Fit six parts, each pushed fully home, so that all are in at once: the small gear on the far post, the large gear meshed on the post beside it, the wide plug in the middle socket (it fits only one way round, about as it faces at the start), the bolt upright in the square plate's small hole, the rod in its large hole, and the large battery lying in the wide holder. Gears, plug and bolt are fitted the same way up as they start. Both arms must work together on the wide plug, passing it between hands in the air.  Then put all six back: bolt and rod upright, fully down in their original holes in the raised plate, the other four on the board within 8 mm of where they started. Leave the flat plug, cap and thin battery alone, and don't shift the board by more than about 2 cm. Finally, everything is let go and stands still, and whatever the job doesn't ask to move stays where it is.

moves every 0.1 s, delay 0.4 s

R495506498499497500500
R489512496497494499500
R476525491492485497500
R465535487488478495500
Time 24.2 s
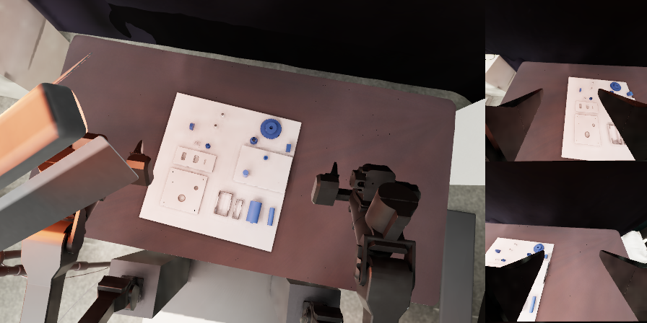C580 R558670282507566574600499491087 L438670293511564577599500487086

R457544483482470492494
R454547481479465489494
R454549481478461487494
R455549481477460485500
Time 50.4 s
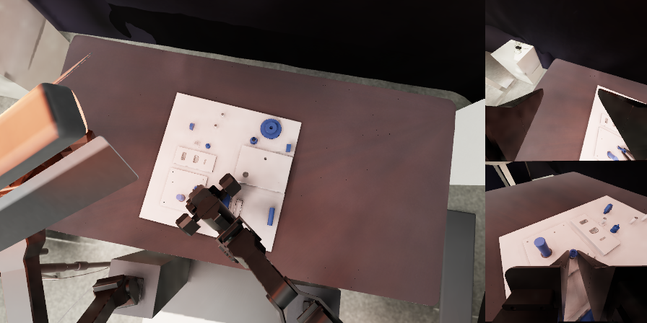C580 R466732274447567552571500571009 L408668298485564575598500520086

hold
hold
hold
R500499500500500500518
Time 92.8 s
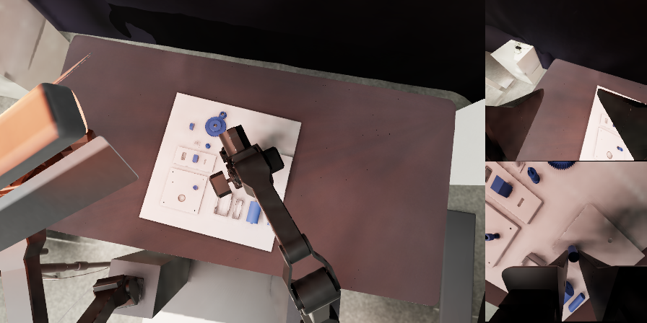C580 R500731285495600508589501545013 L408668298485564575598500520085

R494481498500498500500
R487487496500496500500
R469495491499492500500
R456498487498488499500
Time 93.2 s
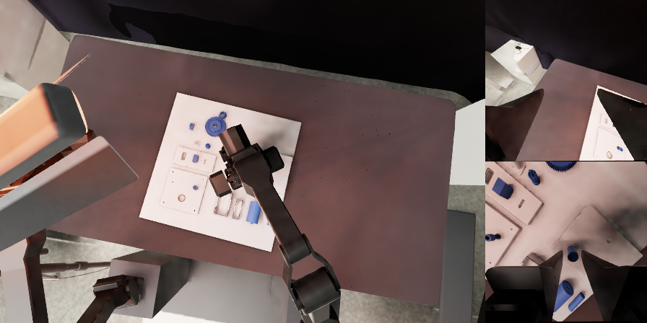C580 R500729285495600508589501545029 L408668298485564575598500520085

R445500484497485498500
R441500483497485497500
R447501485498487498500
R455502487499490499500
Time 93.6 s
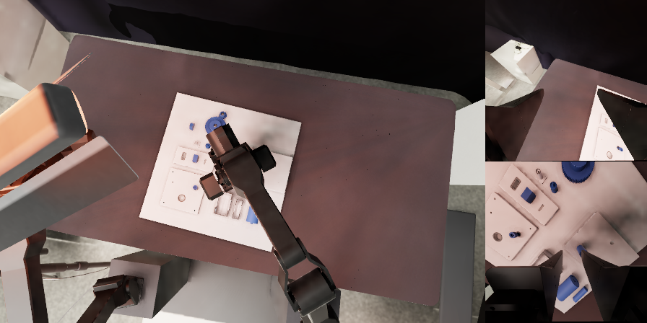C580 R492724282494600507585501552029 L408668298485564575598500520085

R474515493499494499500
R488526497
R498525500
R500518500
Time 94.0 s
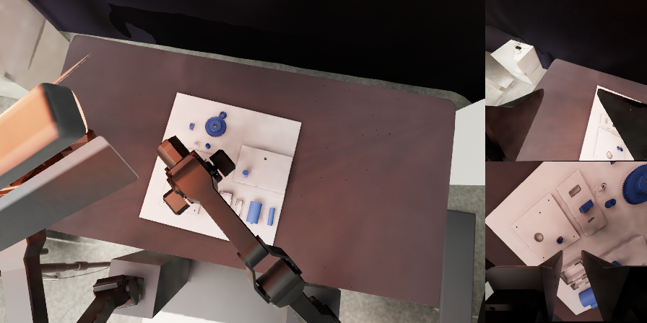C580 R470725275496600503573501568029 L408668298485564575598500520085

R500509500
R500505500
R500501500500500500477
R500501500500500500477
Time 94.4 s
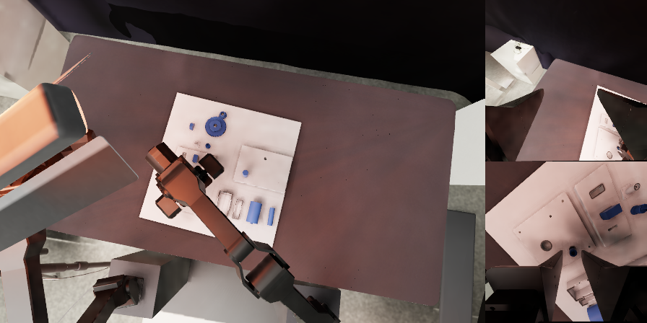C580 R465733274497600502571501570029 L408668298485564575598500520085

R500501500500500500490
hold
hold
hold
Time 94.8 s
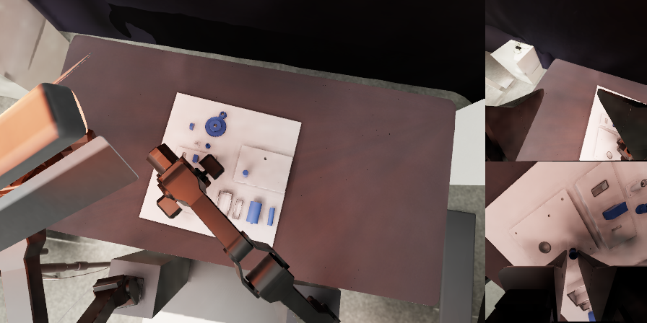C580 R465735274497600502571501570013 L408668298485564575598500520085

R501493500
R501487500
R501471501
R502459500
R516465506502504502500
R529479512503507503500
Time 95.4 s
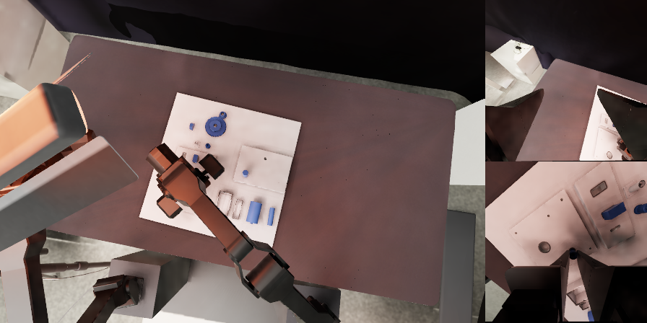C580 R465734274497600502571501570009 L408668298485564575598500520085

R547492521505512505500
R558497525508515506500
R564500527510517506500
R564500526511518506500
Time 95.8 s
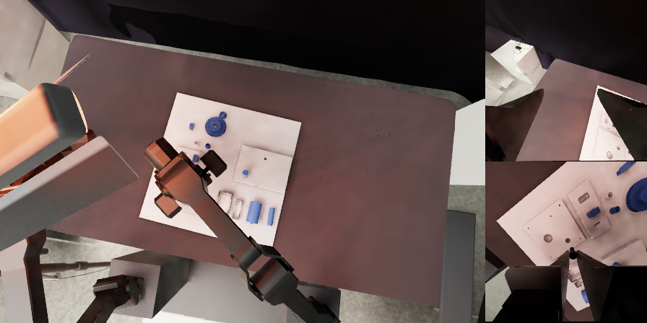C580 R469721275496600503573501568009 L408668298485564575598500520085

R562499525510517505500
R560499525510517504500
R545510519507513502500
R530522513504508501500
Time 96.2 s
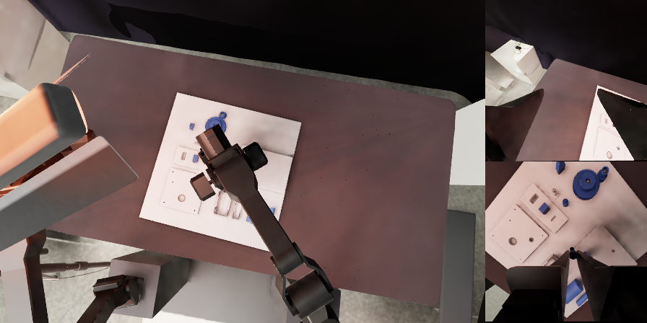C580 R492720286490598515586501551009 L408668298485564575598500520085

R512524505501503501500
R503522502
R499513500
R500507500
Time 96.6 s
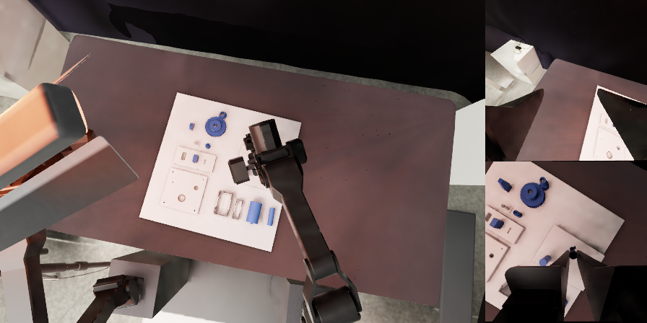C580 R513722295490595529595500532009 L408668298485564575598500520085

hold
hold
hold
hold
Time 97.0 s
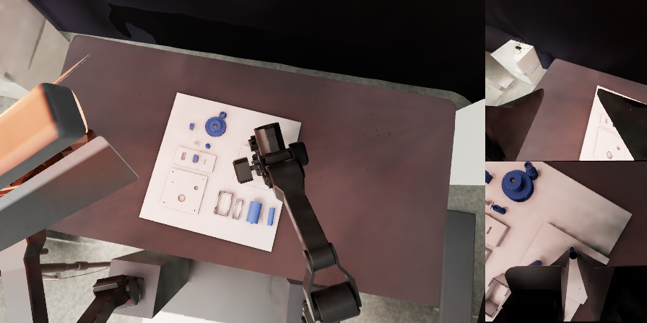C580 R514730296490595529595500531009 L408668298485564575598500520085

hold
R499502500
R499505500
R499505499
R500503498
R500502498
R501502498
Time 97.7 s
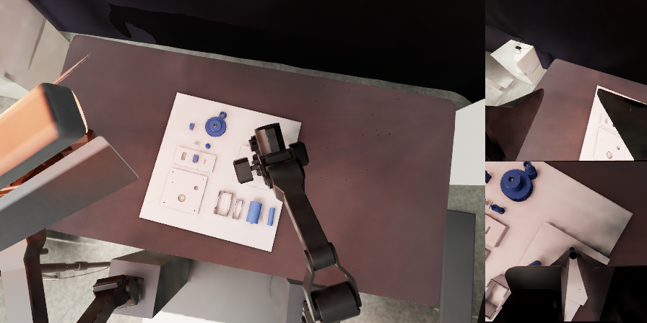C580 R515730296490595530595500531009 L408668298485564575598500520085

R500501498497500499500
R500502498494500499500
R499502501489500497500
R499502503485500496500
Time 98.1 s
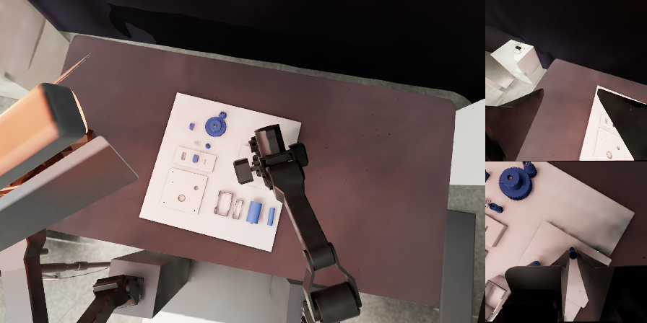C580 R515731296490595530595500531009 L408668298485564575598500520085

R499501505484500495500
R499502504485500495500
R499501502491500497500
R499500500497500499500
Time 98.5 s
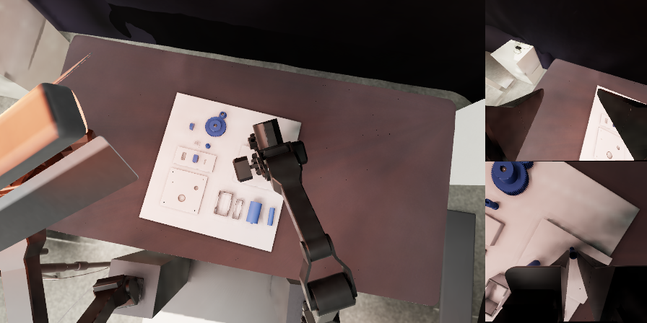C580 R514732296493598520595501531009 L408668298485564575598500520085

hold
hold
hold
R500503501
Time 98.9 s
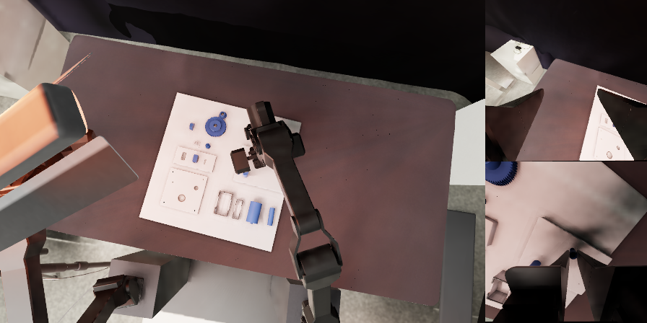C580 R514733296498600503595501530009 L408668298485564575598500520085

R500506501
R500506500
R500504500
R500501501500500501518
R500500500500500501518
R500494500500500500512
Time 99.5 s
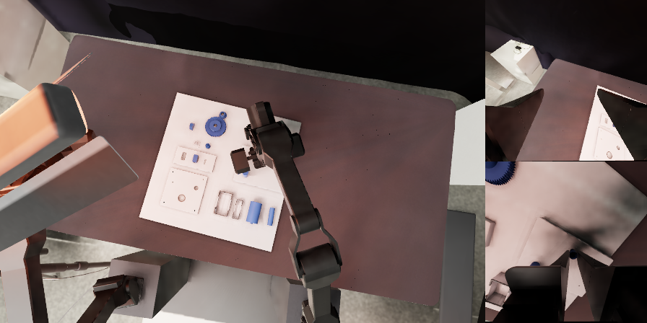C580 R514734296499600503595501530009 L408668298485564575598500520085

R500488499
R493486501501500500500
R485488501503501500500
R464494500507507500500
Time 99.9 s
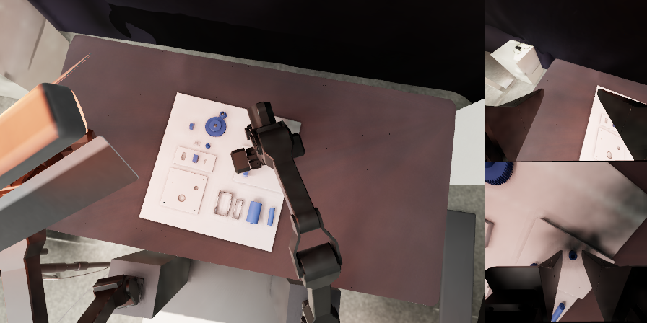C580 R514734297498600503595501530028 L408668298485564575598500520085

R447498500510513500500
R436499500514521500500
R434499500517526501500
R435499501517527502500
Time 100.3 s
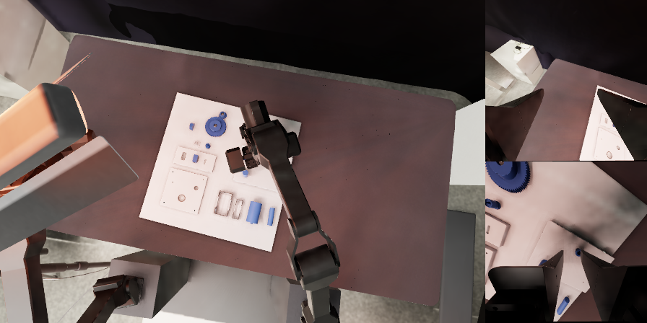C580 R509730297498600505596500529026 L408668298485564575598500520085

R436498501515524503500
R451499501510516502500
R465499500507510502500
R481501501503504501500
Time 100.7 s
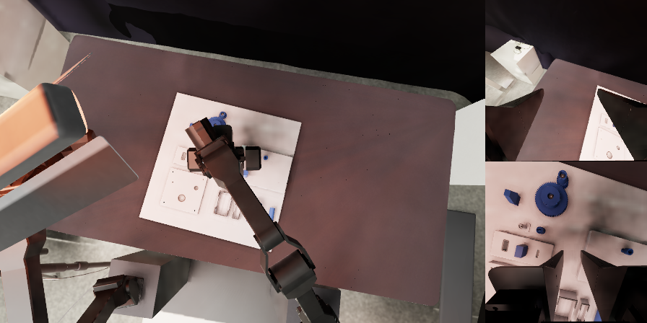C580 R484730297503597526600497500026 L408668298485564575598500520085

R490500500
R497499500
hold
hold
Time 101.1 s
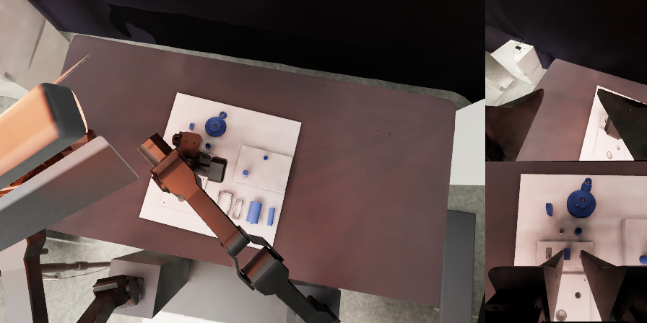C580 R466730297507592538598501480026 L408668298485564575598500520085

hold
hold
hold
hold
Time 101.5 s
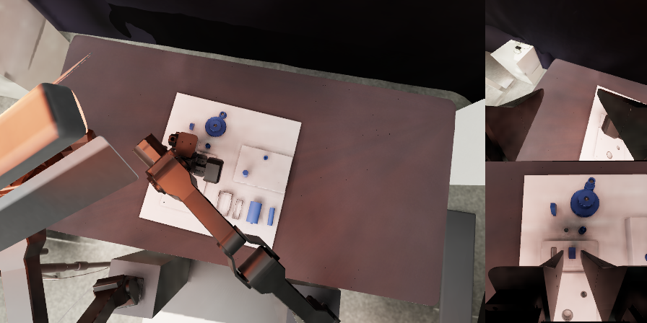C580 R465730297507592538598501479026 L408668298485564575598500520085

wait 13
R499506501
R500512501
R500515500501501499500
R500515500
R500510501
R500505501
R501502500499500500480
R501501500500500500480
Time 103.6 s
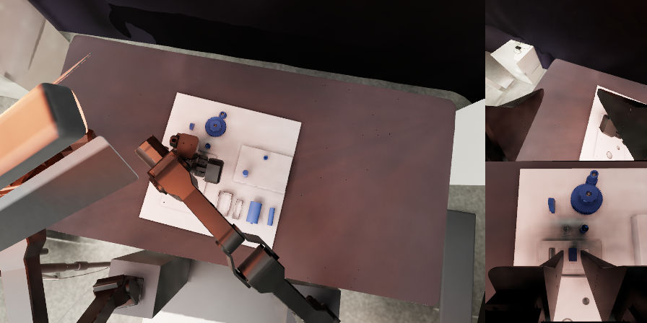C580 R465734298508592538598500478026 L408668298485564575598500520085

R500501500500500500492
hold
hold
hold
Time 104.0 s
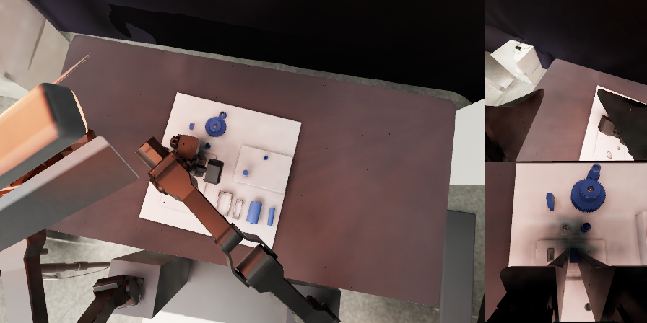C580 R465736298509592538598500478012 L408668298485564575598500520085

hold
R500493500
R500486499
R504476500
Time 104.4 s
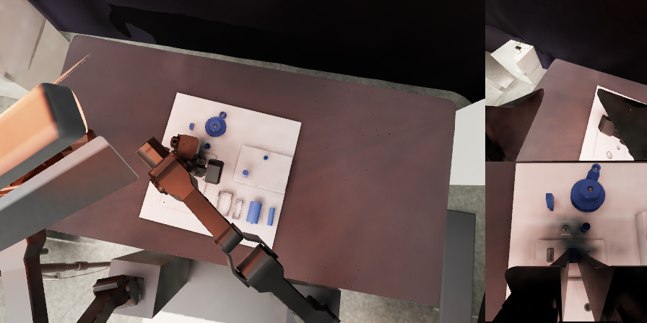C580 R465736298509592539598500478010 L408668298485564575598500520085

R508469501
R529480503
R548492505
R564500508500498500500
R569500509500496500500
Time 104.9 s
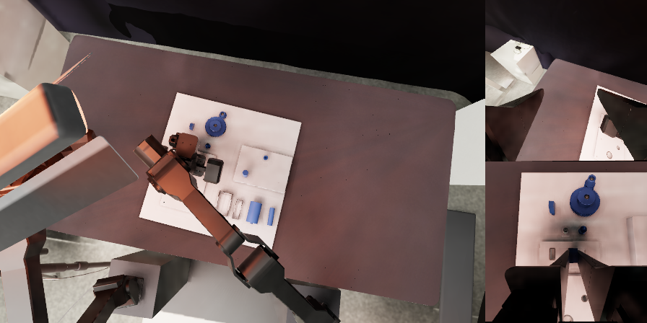C580 R465730298509592539598500478010 L408668298485564575598500520085

R571500508501494500500
R572500508501494499500
R572500508500495499500
R572500508500497499500
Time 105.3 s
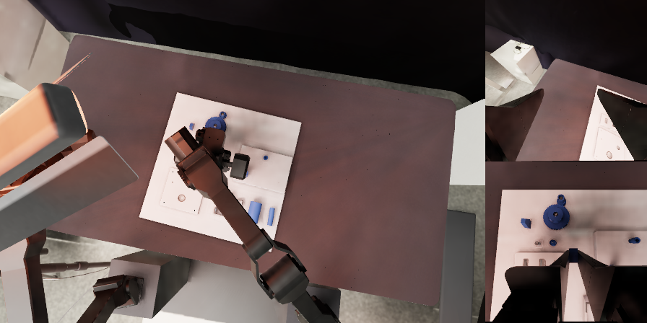C580 R489726301507592539598500481010 L408668298485564575598500520085

R561504507
R550509506500501500500
R527516503
R512520501
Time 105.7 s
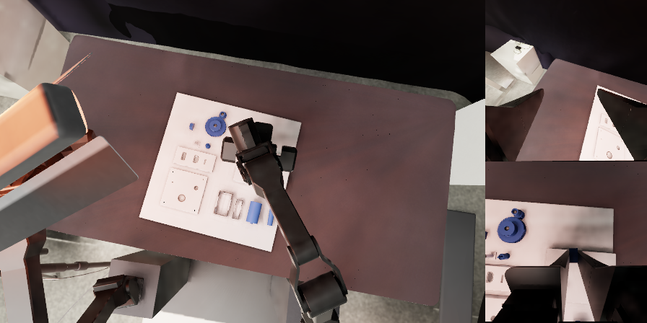C580 R514726304505592539599500487010 L408668298485564575598500520085

R501516499
R501508500
R500502500
hold
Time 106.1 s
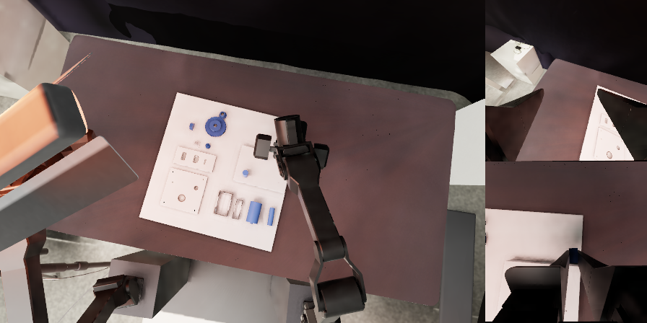C580 R531731306505592539599500486010 L408668298485564575598500520085

hold
hold
hold
hold
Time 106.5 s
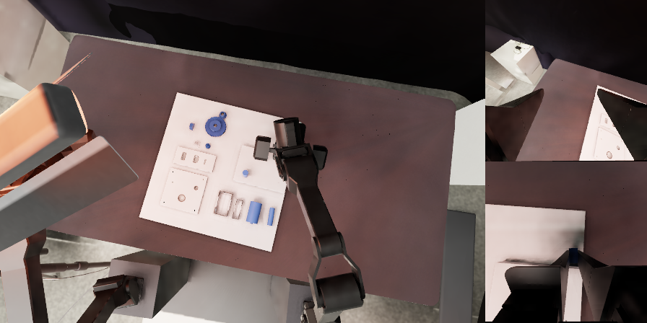C580 R531734306505592539599500486010 L408668298485564575598500520085

R500502500501501500500
R500505500502501500500
R500505499
R500503500502501500500
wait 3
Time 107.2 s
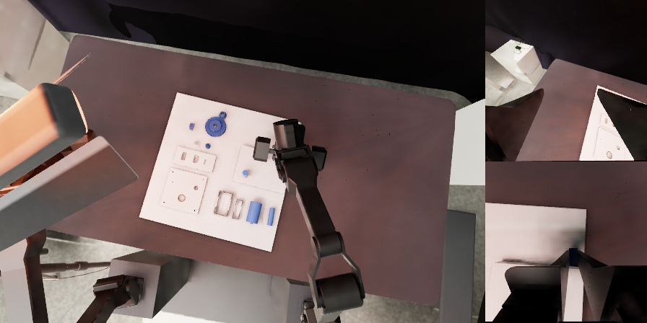C580 R531735306505591540599501486010 L408668298485564575598500520085

hold
R500500500500500500518
R500501500500500500518
R500493499500500500512
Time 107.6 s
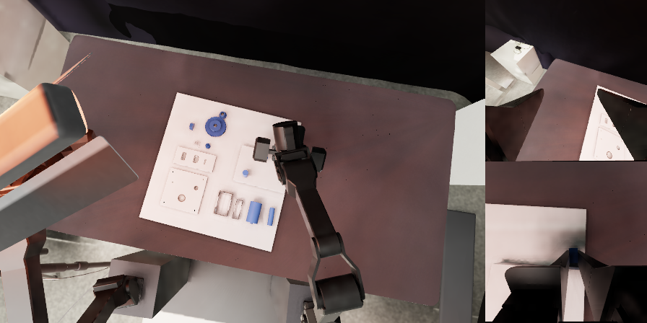C580 R531736306505591542599501485010 L408668298485564575598500520085

R501485499
R493483502500498500500
R487485505500495500500
R467492511501488500507
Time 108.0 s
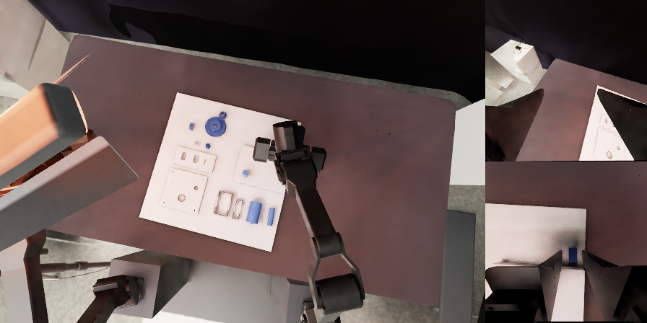C580 R531735306505591541599501485029 L408668298485564575598500520085

R452497516502482500507
R441499518502478500511
R438498520503476500506
R436498521503476500510
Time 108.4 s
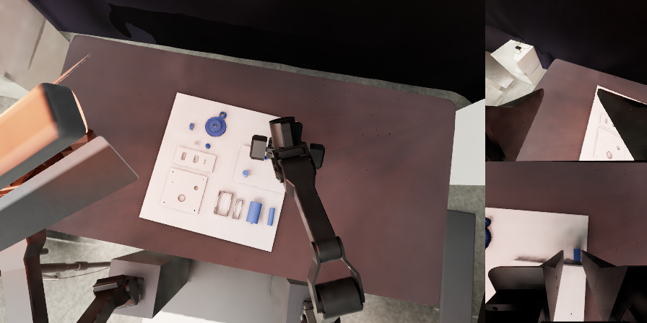C580 R527730307504591542599501489028 L408668298485564575598500520085

R436498520503476500505
R441498518502480500505
R446499517502483500500
R465506512501490500500
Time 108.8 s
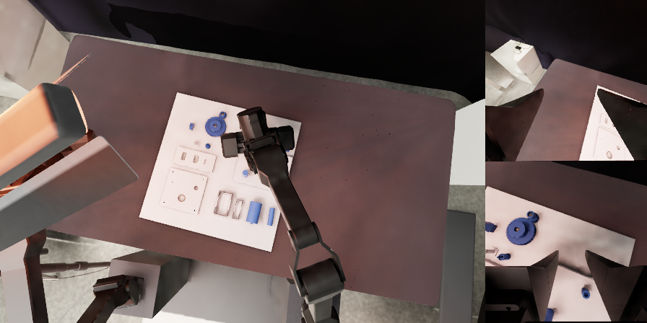C580 R503729314490589544598501520042 L408668298485564575598500520085

R480514506500495500500
R493515502
R498512501
R499507501
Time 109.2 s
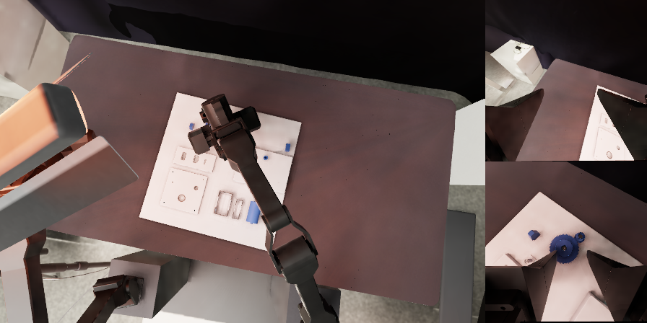C580 R481730320479588542589500545047 L408668298485564575598500520085

R500503501
R500501500501500500476
R500501500501500500476
R500501500500500500489
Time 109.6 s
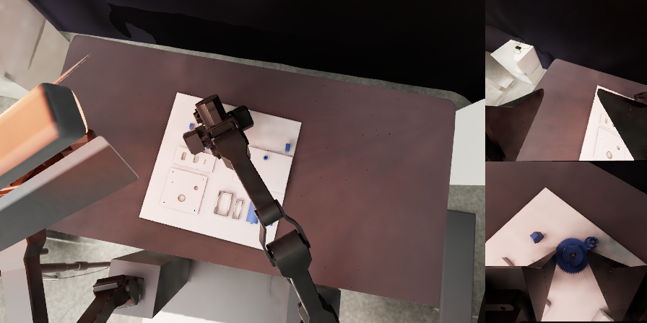C580 R478735321478588541588500548047 L408668298485564575598500520085

R500500500500500500494
R499500500500499500494
R500500500500500500494
R500500501500500500504
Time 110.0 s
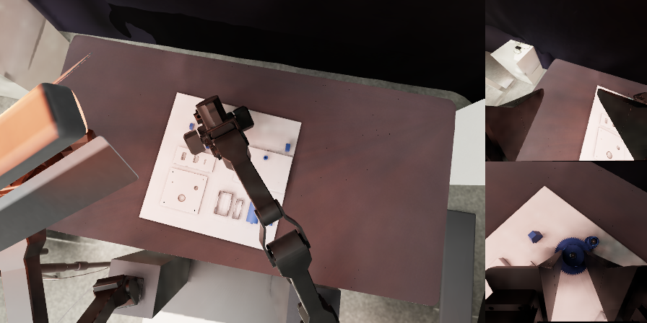C580 R478736321478588541588500548030 L408668298485564575598500520085

hold
hold
hold
hold
